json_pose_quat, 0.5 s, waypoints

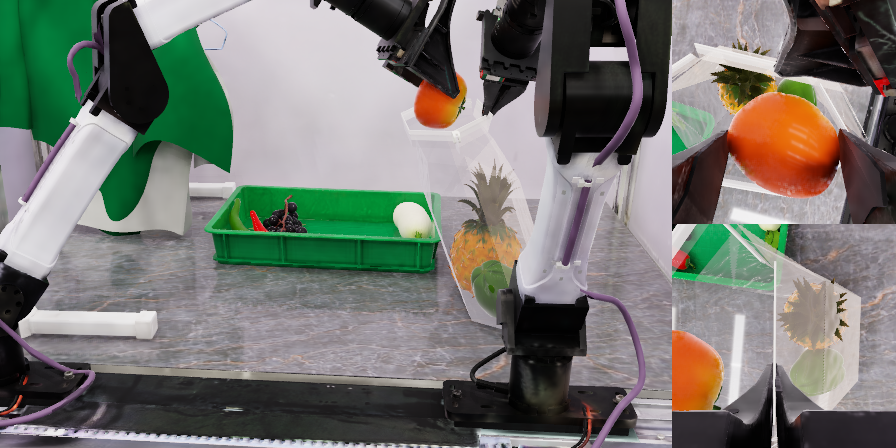R 278 -262 286, 68 20 -70, 10 -98 -18, 1. L 264 -198 316, 18 -83 -54, -95 -29 14, 72. Camera -733 -149 489, 93 8 -35, 9 -100 0
{"right": {"position": [0.278, -0.262, 0.286], "rotation": [0.102, -0.923, -0.014, -0.371], "gripper": 0.001}, "left": {"position": [0.264, -0.198, 0.316], "rotation": [0.333, 0.725, -0.493, 0.347], "gripper": 0.072}}

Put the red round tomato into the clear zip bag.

{"right": {"gripper": 0.000}, "left": {"position": [0.264, -0.203, 0.314], "rotation": [0.332, 0.723, -0.493, 0.352], "gripper": 0.032}}
